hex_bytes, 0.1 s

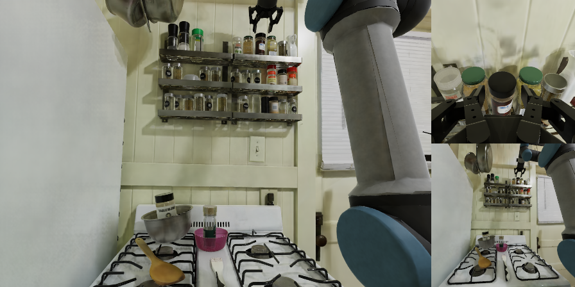R 190 -566 931, 2 43 90, 100 0 -2, 51. Camera 294, 0 -8 100, 100 -2 0

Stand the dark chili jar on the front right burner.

7FF80584A80A8027FC671
